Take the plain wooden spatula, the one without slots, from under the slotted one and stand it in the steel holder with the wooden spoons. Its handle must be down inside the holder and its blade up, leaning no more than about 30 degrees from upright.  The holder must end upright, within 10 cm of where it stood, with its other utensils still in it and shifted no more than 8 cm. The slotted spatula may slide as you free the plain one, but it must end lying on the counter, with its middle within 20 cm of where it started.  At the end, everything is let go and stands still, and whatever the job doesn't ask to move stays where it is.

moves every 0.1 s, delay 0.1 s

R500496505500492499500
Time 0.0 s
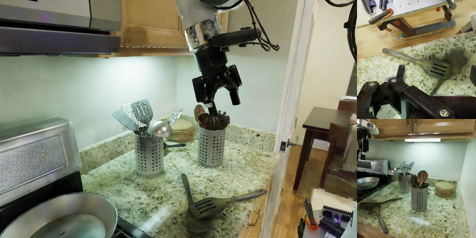C518 R533539380532594487425517436088e614455333

R501493510500485498500
R501489515501478497500
R500486519501475497500
R500484519500474496500
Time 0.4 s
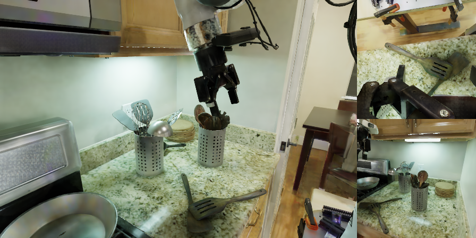C518 R533538382534594491434517427088e614455333

R500483519500473496500
R501482519500473495500
R501482519500473495500
R501482519500473495500
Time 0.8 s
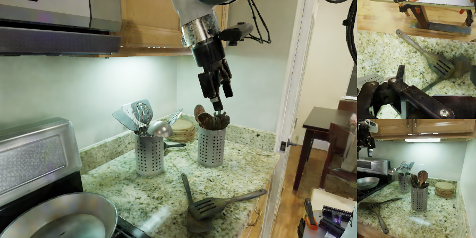C518 R533535387537593502456519412088e613455333

R501482519500473495500
R502482520500474495500
R502482520500474496500
R502481520500473496500
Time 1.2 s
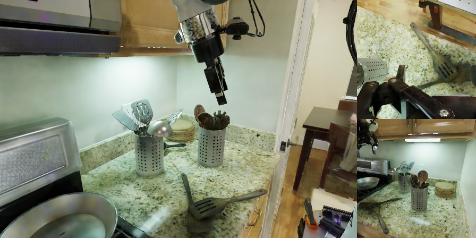C518 R533532392539591512481521404088e614455333

R501481520501473497500
R501481520501473497500
R501481520501473498500
R501485515501480499500
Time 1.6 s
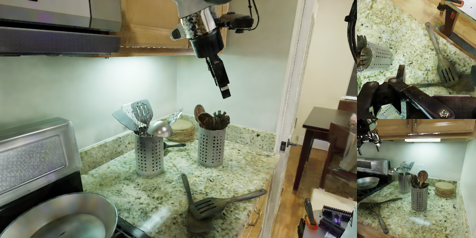C518 R533528397539590521507520402088e615455333

R502489510501487500500
R503493506501493501500
R503496505501496501500
R503497504501497501500
